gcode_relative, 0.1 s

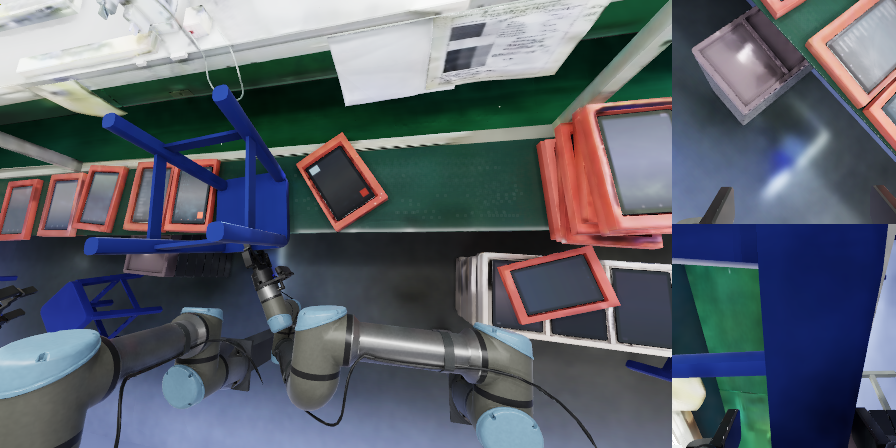R 423 339 29, 90 43 0, 0 0 -100, 76. L 216 837 336, 34 7 -94, 71 -67 20, 88. Camera 312 -187 900, 19 23 -95, 3 -97 -23

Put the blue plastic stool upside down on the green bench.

T1 G91 G1 X-4.3 Y-2.2 Z0.6 A0.0 B0.0 C0.0 S76.1
